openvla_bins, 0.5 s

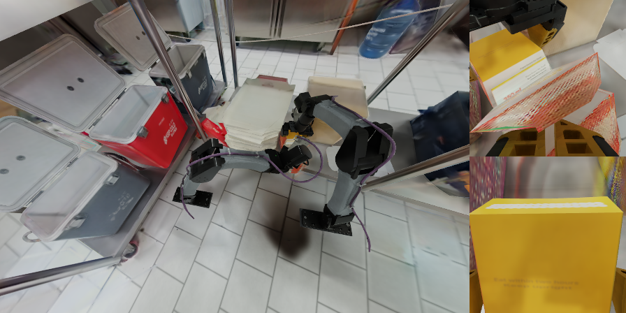R 327 -118 733, 3 36 93, 100 4 -4, 92. L 298 -25 645, 60 -33 72, 75 55 -37, 3. Camera 716, -10 -47 -88

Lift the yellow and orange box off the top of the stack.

129 110 100 134 129 126 247 129 127 127 128 130 128 6
